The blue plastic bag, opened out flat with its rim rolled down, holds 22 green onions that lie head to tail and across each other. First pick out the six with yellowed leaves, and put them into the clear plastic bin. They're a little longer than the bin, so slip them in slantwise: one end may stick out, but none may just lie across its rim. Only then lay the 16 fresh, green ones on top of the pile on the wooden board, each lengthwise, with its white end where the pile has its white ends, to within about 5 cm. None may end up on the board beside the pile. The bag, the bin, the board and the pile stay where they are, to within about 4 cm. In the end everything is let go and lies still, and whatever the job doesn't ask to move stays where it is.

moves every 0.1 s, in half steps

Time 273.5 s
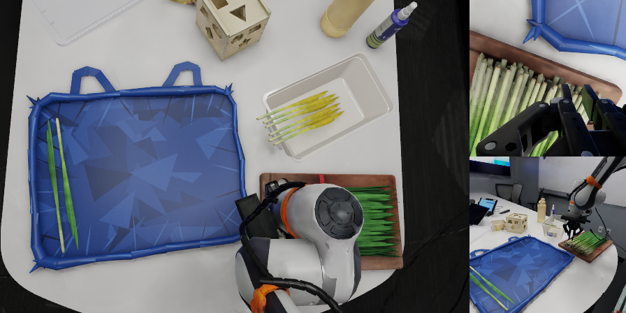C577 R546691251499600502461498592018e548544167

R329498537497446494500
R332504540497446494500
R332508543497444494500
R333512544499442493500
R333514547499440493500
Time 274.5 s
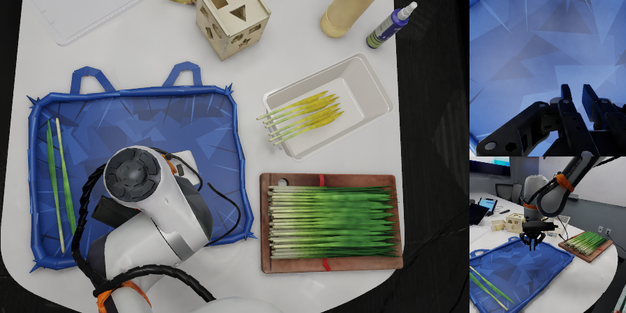C577 R478692266499600504410498543018e530555184

R330528555500440494500
R328530557502440493500
R327530558502440493500
R324532558502440493500
R323534559502440493500
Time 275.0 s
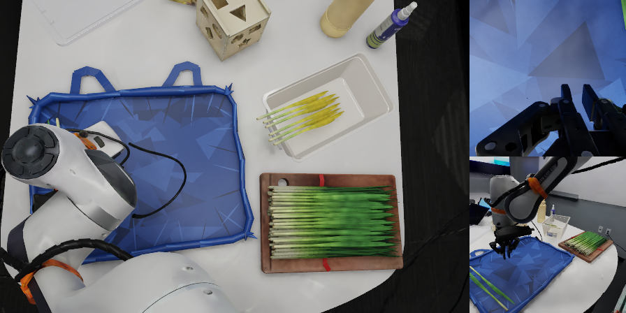C577 R445694273497600505400497507018e518569195

R337538560504446493500
R351542557504450493500
R389566549504462493500
R422584543503472494500
R458588534502484493500
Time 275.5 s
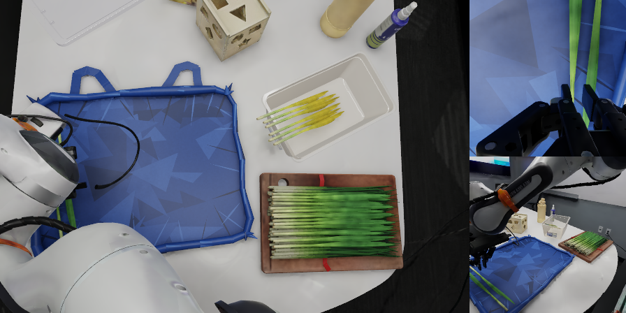C577 R422701279496600505402497481018e507588202

R481582526502490493500
R494554520504494493500
R498528513504496493500
R500510508504496493500
R500502506504496493500
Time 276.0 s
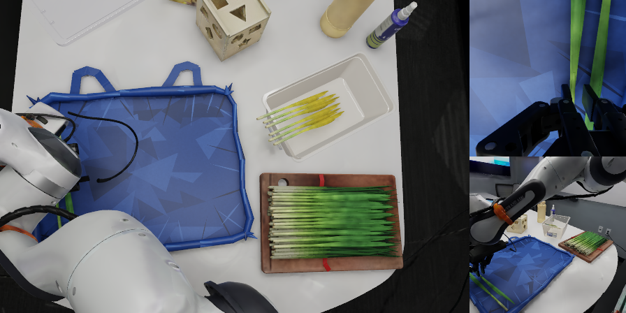C577 R420709282495600504402496480018e504597204

R501502501504496493500
R503506497503496492500
R504508496503496492500
R504508499503498494500
R506506503
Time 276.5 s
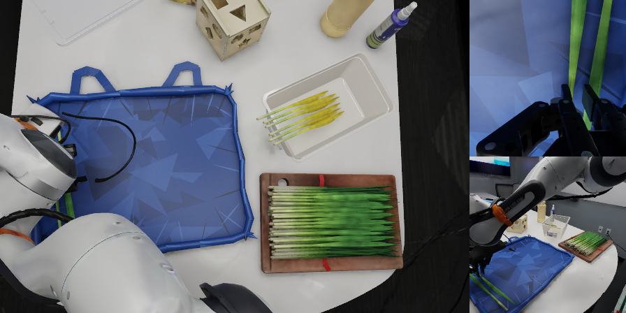C577 R419710281498600505403499477018e503598204

R505502506
R504498504
R503498503
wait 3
R497504500
R496510504
R496510504
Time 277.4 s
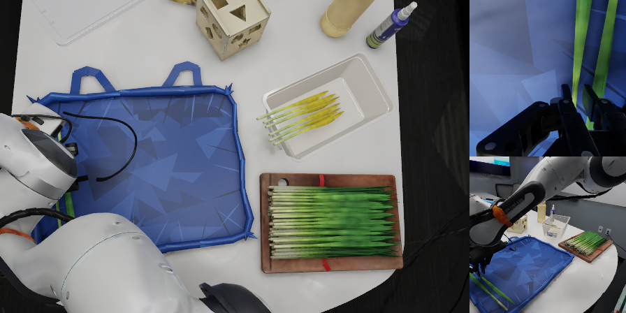C577 R420710282499600506403500477018e503598204

R496512504
R497514503
R497514503
R496516501
R496516504
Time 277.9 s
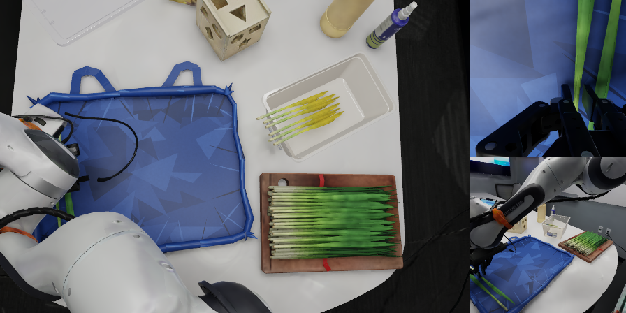C577 R420712282499600505403500478018e503599204

R496514504
R496514504
R496514504
R496510504
R494508505
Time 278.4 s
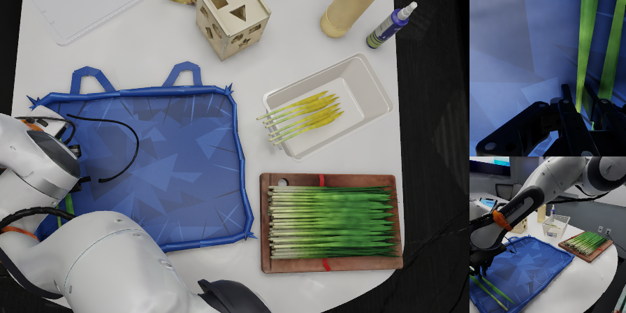C577 R421714282500600505403501478018e502600204

R500500500500500500500
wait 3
R500500500500500500482
R500500500500500500482
R500500500500500500485
R500500500500500500493
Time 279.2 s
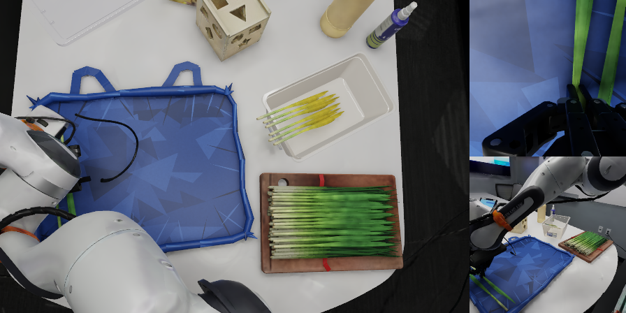C577 R421714282500600505402501478007e502600204

R500500500500500500494
R500500500500500500494
R500488500
R500476500
R506448497
R511420495500498500494
R544410483499490499494
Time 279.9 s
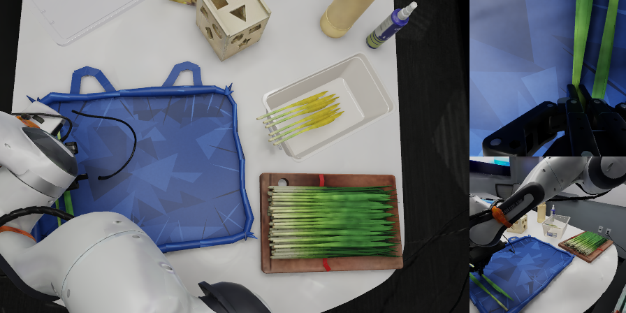C577 R420709284499600507403500478006e504597204

R577410469496482498494
R629430450496470498494
R666448435494462500494
R691460423494456503494
R701464410496452504494
